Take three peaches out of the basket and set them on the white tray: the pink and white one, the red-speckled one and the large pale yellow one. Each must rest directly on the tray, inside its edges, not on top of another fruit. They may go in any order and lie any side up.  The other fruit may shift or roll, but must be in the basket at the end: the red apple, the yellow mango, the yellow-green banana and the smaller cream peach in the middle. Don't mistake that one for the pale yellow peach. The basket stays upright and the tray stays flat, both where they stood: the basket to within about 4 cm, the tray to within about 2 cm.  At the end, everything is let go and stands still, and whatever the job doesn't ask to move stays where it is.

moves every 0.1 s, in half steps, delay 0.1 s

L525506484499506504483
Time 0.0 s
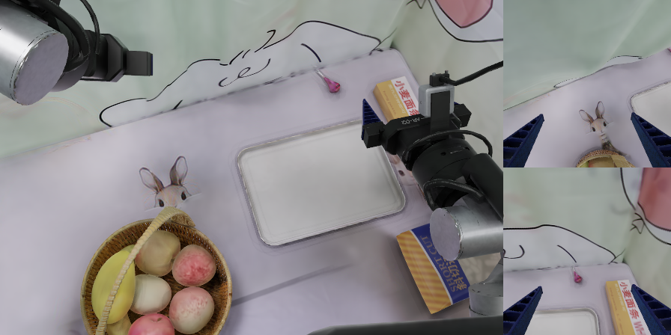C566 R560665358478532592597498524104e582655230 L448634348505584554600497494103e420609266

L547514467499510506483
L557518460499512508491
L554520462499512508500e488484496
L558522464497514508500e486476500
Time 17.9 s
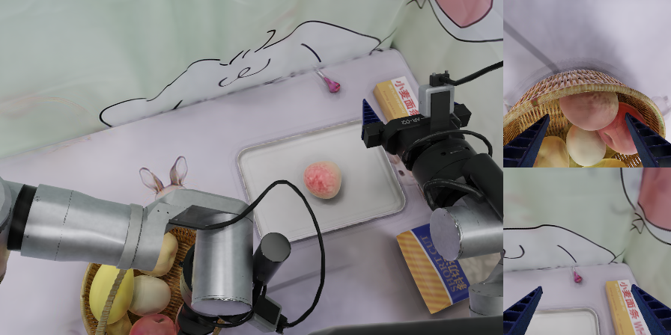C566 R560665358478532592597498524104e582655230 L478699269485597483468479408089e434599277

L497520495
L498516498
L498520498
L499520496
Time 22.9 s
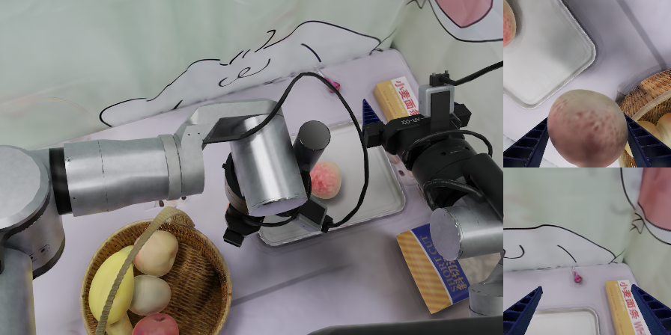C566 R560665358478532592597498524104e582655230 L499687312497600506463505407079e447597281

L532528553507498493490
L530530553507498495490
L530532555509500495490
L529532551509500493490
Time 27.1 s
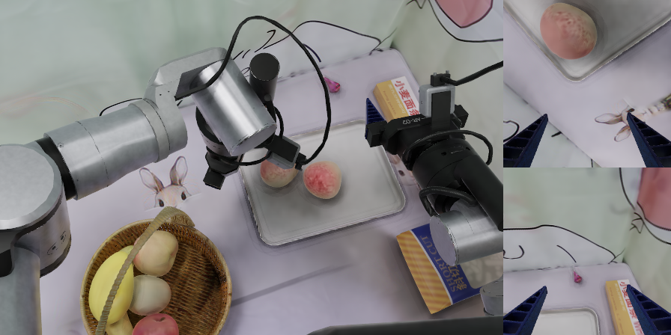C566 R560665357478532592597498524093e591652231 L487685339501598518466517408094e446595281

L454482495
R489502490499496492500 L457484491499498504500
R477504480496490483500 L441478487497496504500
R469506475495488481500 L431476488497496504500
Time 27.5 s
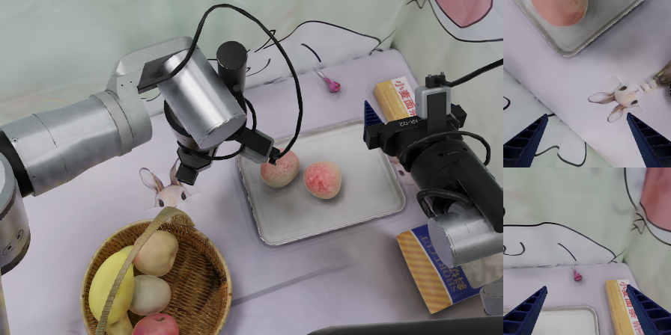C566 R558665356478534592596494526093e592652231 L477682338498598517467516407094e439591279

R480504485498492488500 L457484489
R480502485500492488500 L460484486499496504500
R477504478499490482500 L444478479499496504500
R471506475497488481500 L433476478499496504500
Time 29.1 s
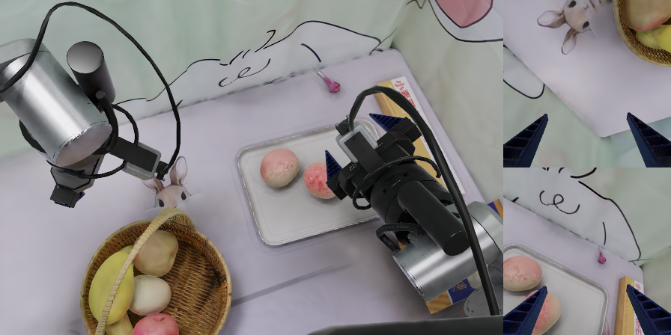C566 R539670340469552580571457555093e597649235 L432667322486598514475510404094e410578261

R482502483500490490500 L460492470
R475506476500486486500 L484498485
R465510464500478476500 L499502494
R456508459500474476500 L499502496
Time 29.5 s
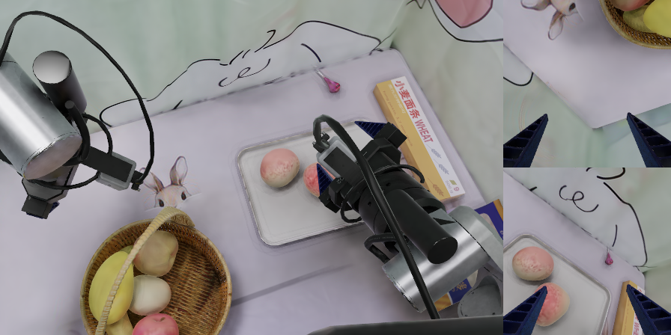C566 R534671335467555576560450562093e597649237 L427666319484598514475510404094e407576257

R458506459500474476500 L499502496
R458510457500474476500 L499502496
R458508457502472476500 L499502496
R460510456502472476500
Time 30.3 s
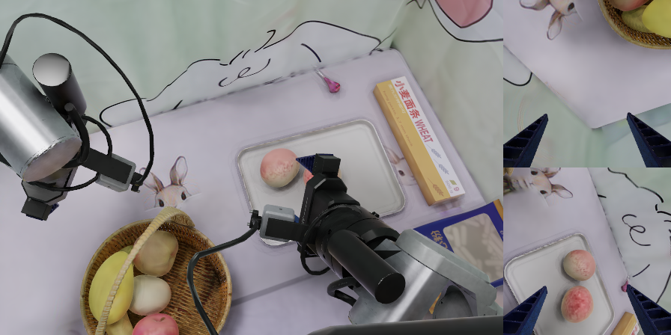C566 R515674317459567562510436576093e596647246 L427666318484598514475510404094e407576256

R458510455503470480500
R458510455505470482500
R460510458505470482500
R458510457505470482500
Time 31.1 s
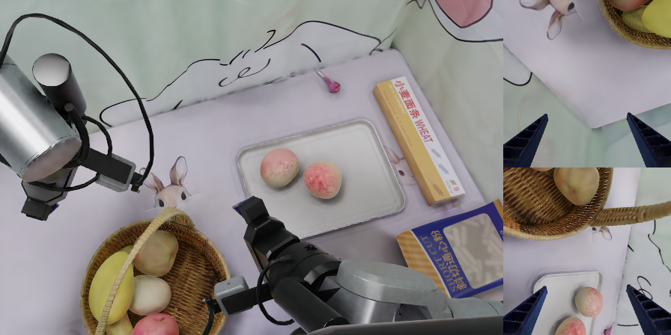C566 R496678299453575546458435564093e587645257 L427666318484598514475510404094e407576256

R458514469506470487500
R456514473506468487500 Le506490503
R453514477506468487500 Le506490503
R456512483506472489500e470462554
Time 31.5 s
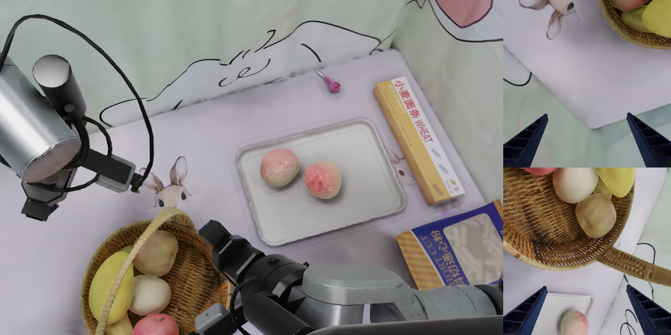C566 R485680292450578537438438547093e581642263 L427666318484598514475510404094e407575256

R463512488505478491500e475456559
R474510498507482491500
R478512499503486492500
R481510503501490496500e487464534
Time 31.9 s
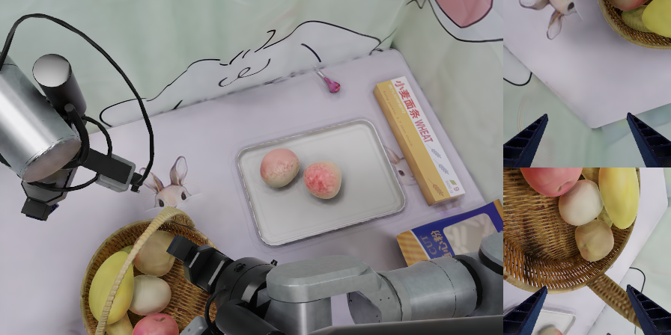C566 R476681289449580531427441533093e575636271 L427666318484598514475509404094e407575256

R487508506503492496500e492458539
R497508510505494495500
R497508506501496496500
R495506503500496498500e495472521
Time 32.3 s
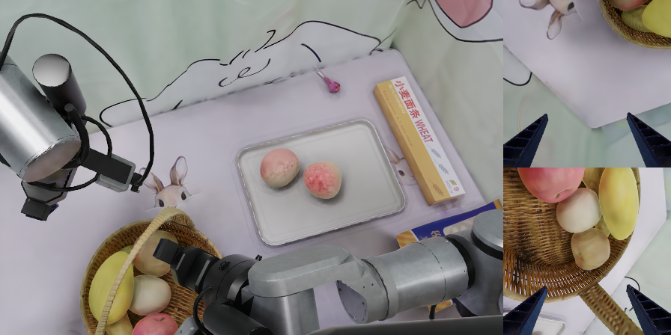C566 R472682288448581528423442527093e572630277 L427666318484598514475510404094e407575257

R495506507502498498500e494466525
R499508508503498496500
R499506506500498498500
R501506506
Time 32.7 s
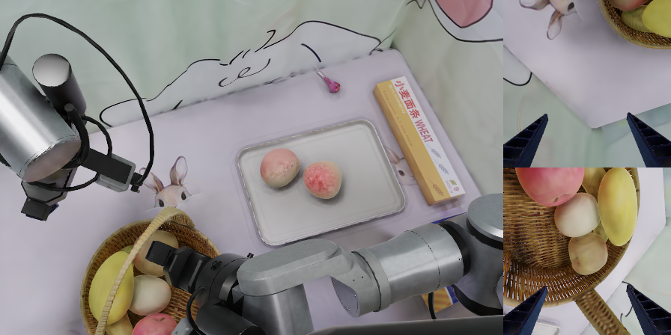C566 R470682288448581526421442523093e569626280 L427666318484598514475510404094e407575257

R507506509e503486509
R507504507e503486509
R509504507
R509506507
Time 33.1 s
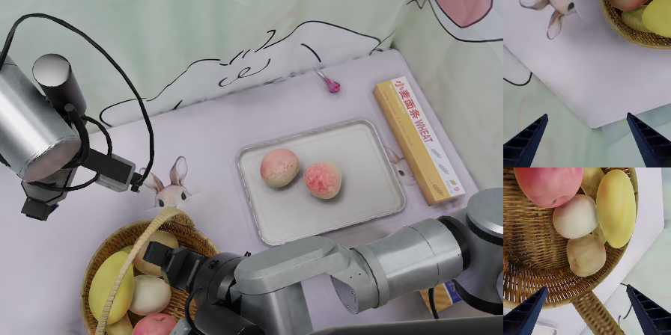C566 R469682288448581526421442522093e569625281 L427666318484598514475510404094e407575257

R509506507
R505504505
R504502503
hold
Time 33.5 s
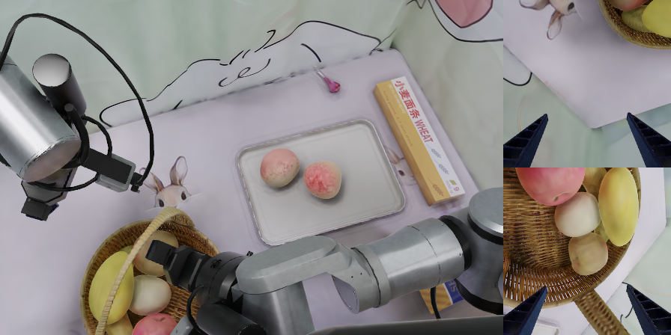C566 R470683288448582526421443523093e569625281 L427666318484598514475510404094e407575257

hold
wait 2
R483524508498498500500
R465546515496496499500
R465554519494496497500
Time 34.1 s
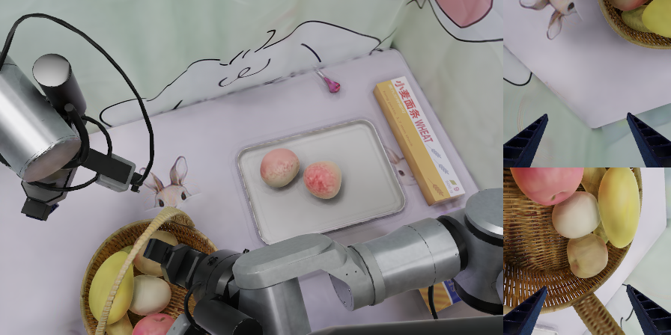C566 R466687290448582524421443522093e567624281 L427666318484598514475510404094e407575257

R467556519e461486506
R471552518e460480508
R478542515500498498500
R482534511
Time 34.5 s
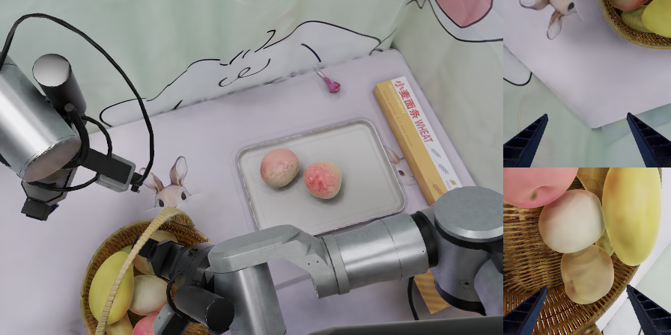C566 R460697293448583522420444523093e560623281 L427666318484598514475510404094e407575257

R491518509
R491516505e479482507
R490520502e475480506
R491518507500498498500
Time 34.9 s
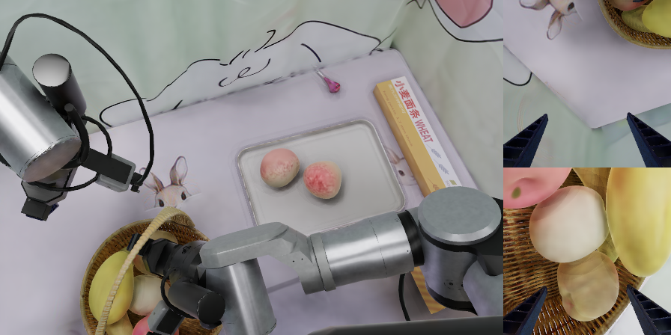C566 R458701294448583521421444523093e557623281 L427666318484598514475510404094e407575257

R493516505
R491512505
R494512501
R494514501
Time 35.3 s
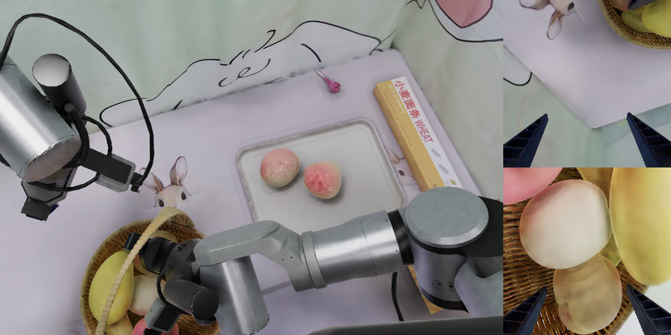C566 R456704295448583521420444523093e554622281 L427666318484598514475510404094e407575257

R494514501e484490502
R496508499e487488504
hold
hold
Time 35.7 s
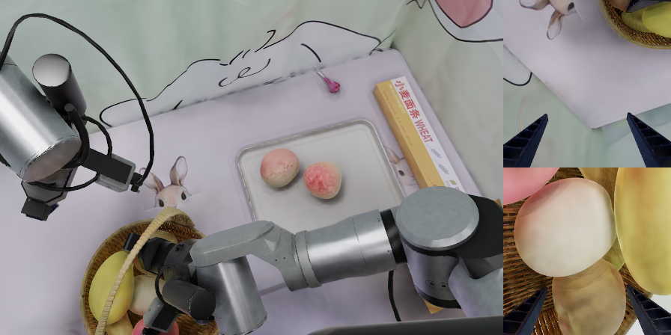C566 R455705296448583521420444523093e552621280 L427666318484598514475510404094e407575257

hold
R500500500500500500460
R500500500500500500460
R500500500500500500460
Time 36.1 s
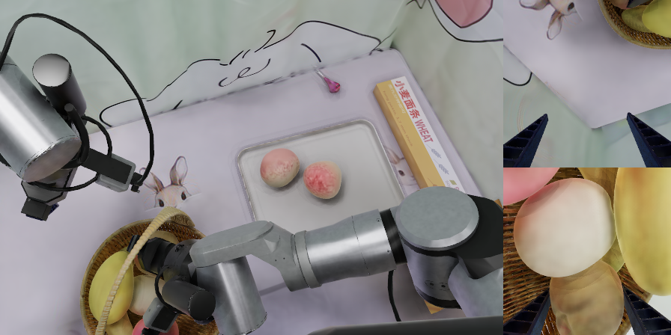C566 R455705296448583521420444523075e552621280 L427666318484598514475510404094e407575257

R500500500500500500460
R500500500500500500460
R500500500500500500460
R503488496
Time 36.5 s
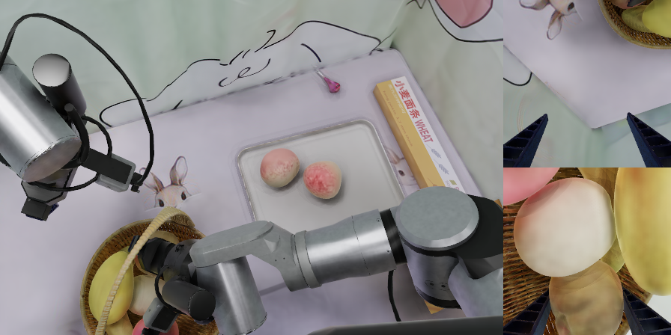C566 R455705296448583521420444523074e552621281 L427666318484598514475510404094e407575257

R505474495
R505462491
R506458489502500502490
R511456483501500504490
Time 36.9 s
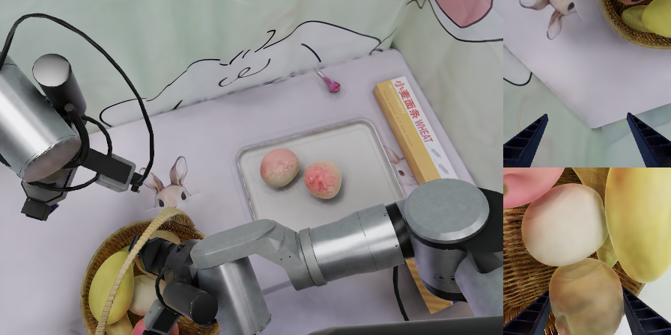C566 R457701294449583521420445523074e554619282 L427666318484598514475510404094e407575257

R515452480503498505490
R522446475503498507490
R525444471503498509490
R533440467505498509490
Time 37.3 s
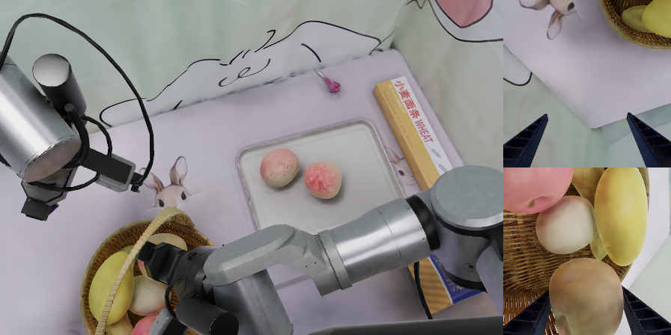C566 R461691290446581523422442521074e560616285 L427666318484598514475510404094e407575257

R538436459507498509490
R521462471503498507490
R504488486
hold
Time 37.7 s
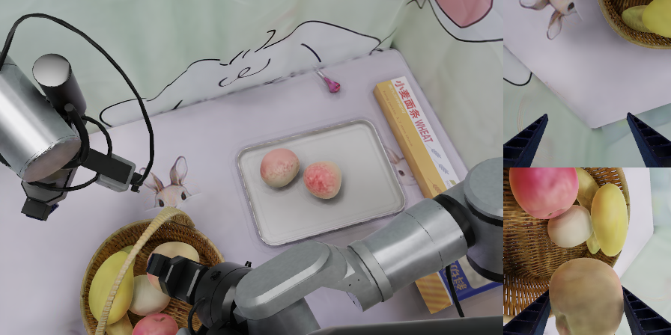C566 R467682285442578525424438519074e567614286 L427666318484598514475510404094e407575257

hold
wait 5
R527496510498504498490
R556496519499506496490
R563496522499506496490
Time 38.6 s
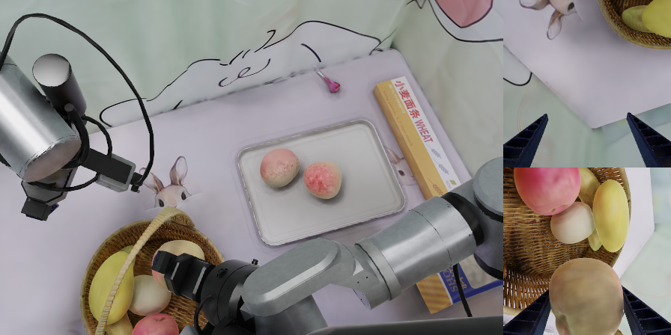C566 R471681286443578526424438520074e570613287 L427666318484598514475510404094e407575257

R561496523499504496490
R562496530499506496490
R560496531499506496490
R556496533499506496490
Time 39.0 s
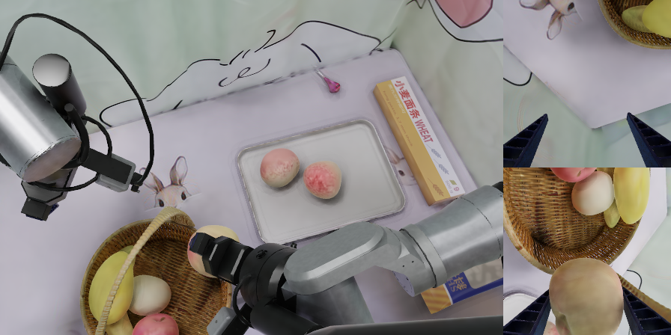C566 R486680293447580528423441525074e583608287 L427666318484598514475510404094e407575257

R557496539499506496490
R555494541499506496490
R554494545501508496490e546482489
R552494546501506496490e545484486
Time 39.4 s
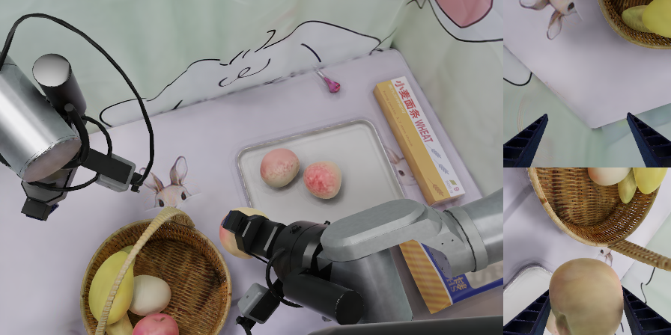C566 R496680300451582529423443529074e592603286 L427666318484598514475510404094e407575257

R552498544499508496490
R551498552501508496490
R551498552501508496490
R552496554501508496490
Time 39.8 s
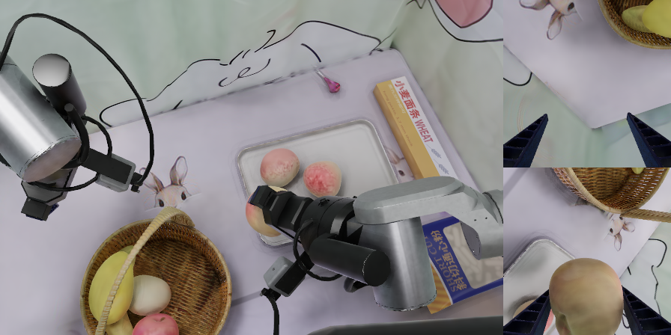C566 R508679311455584531423446534074e601599283 L427666318484598514475510404094e407575257

R550498554501508496490
R550500556501510496490
R550502554501508496490
R552506554501508496490
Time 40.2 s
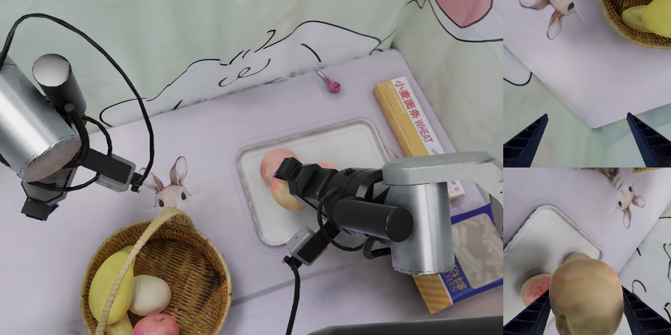C566 R517679320458584533424447538074e605595281 L427666318484598514475510404094e407575257

R552508554501510496490
R551508552501510496490e506472499
R553512552503508496490e502472500
R555518553503508496490
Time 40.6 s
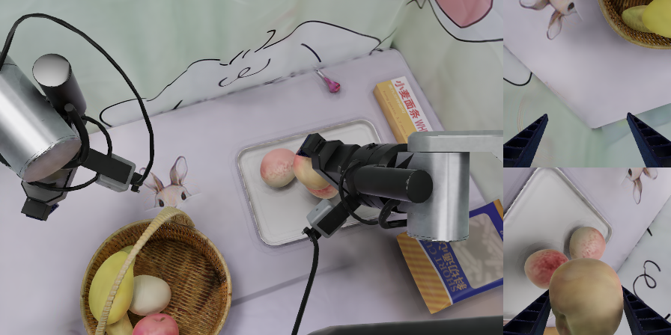C566 R527680331462585536425448542074e608591280 L427666318484598514475510404094e407575257

R555522549501510496490
R552530546501510496490
R552540542499508496490e487494508
R549542538499508496490e482492511
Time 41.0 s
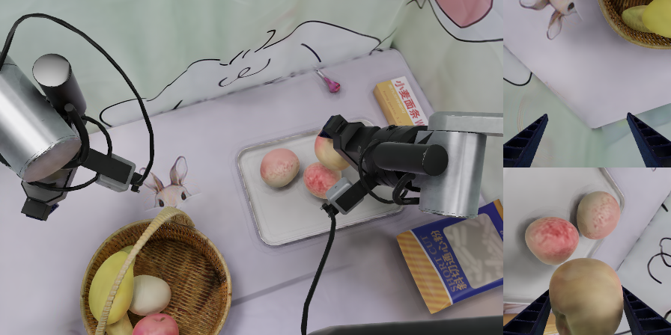C566 R537685341465585539427449546074e608590280 L427666318484598514475510404094e407575257

R545546537501508496490
R536550528500506498490
R534550519
R526538516498504498490
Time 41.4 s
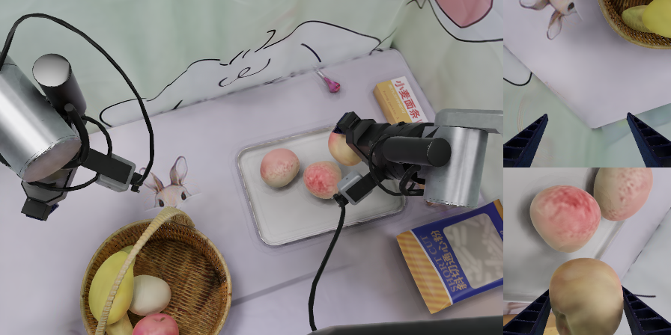C566 R545694347468586540429450549074e605592282 L427666318484598514475510404094e407575257

R517534511e482508509
R509528507e482506509
R509524505
R509518505
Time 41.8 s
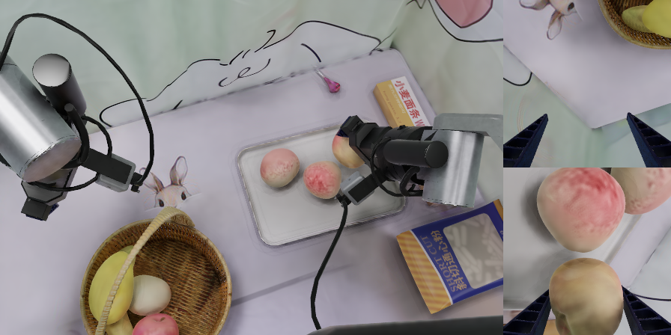C566 R547701349469586540429451551074e603595283 L427666318484598514475510404094e407575257

R508518501
R508516503
R506516503
R506518501500502498490
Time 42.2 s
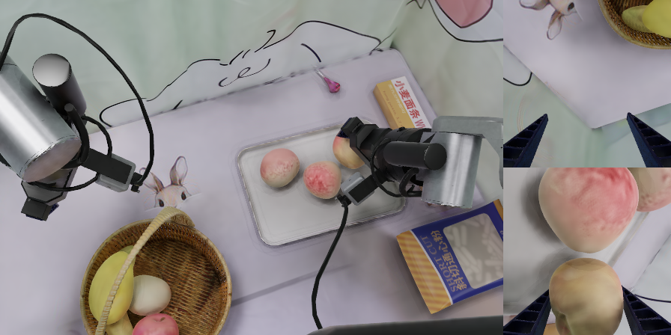C566 R548704350469586540429451551074e602597283 L427666318484598514475510404094e407575257

R506514501
R502506500
hold
Re493494505
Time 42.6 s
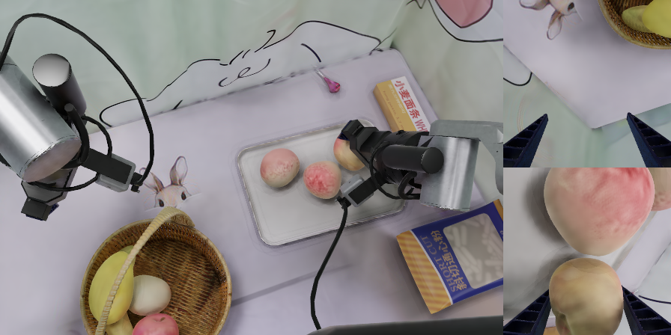C566 R549706350470586540429451551074e601598283 L427666318484598514475510404094e407575257

Re493494505
hold
hold
hold
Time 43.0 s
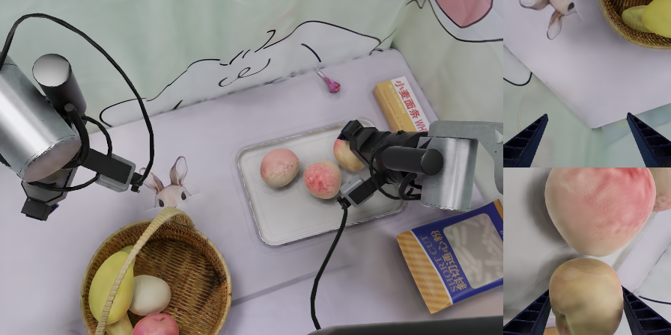C566 R549706349470586540429451551074e601598283 L427666318484598514475510404094e407575257

R502500502500500500524
R502500502500500498524
R505474493500500500519
R507448483
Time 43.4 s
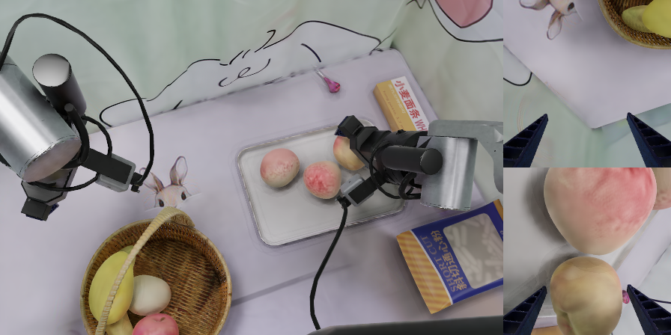C566 R549704349470587540429452551096e602595283 L427666318484598514475510404094e407575257

R510424477
R504410472
R504400472
R507398469
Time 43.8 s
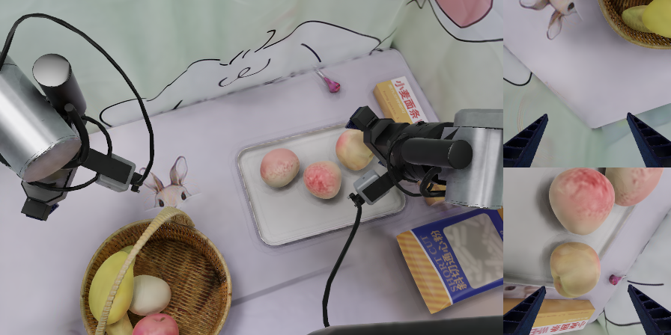C566 R552689345470586541430451552096e609586280 L427666318484598514475510404094e407575257

R503442480e528470476
R497486491e512502490
R497504493
hold
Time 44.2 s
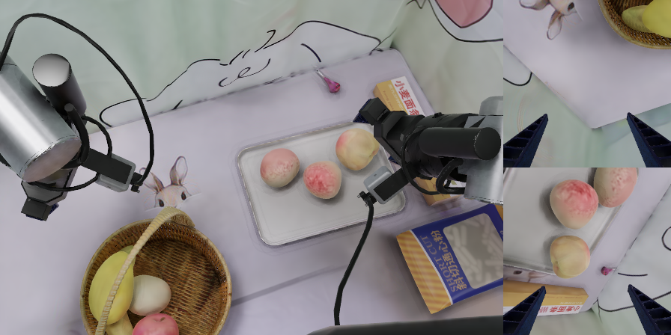C566 R552679342470586540429451551096e613579276 L427666318484598514475510404094e407575257

hold
hold
hold
hold
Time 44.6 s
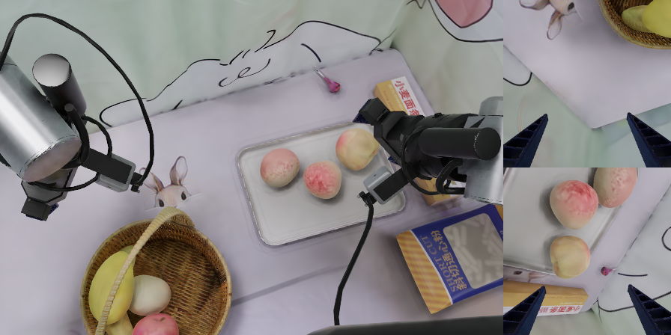C566 R552679342470586540429451551096e613579276 L427666318484598514475510404094e407575257

hold
hold
hold
hold
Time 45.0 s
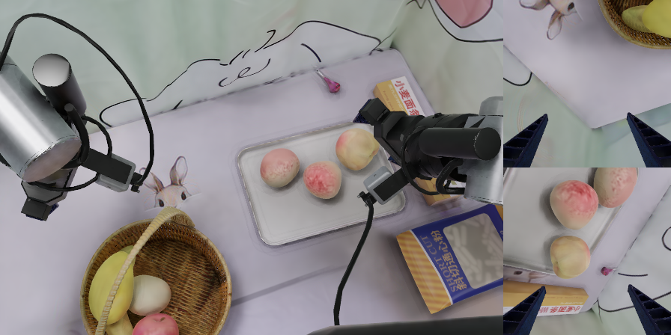C566 R552679342470586540429451551096e613579276 L427666318484598514475510404094e407575257

hold
hold
hold
hold
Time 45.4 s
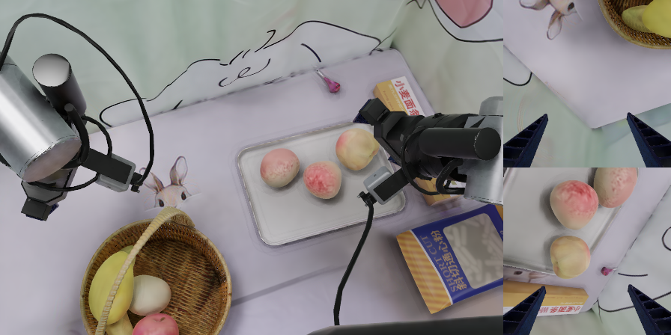C566 R552679342470586540429451551096e613579276 L427666318484598514475510404094e407575257

done
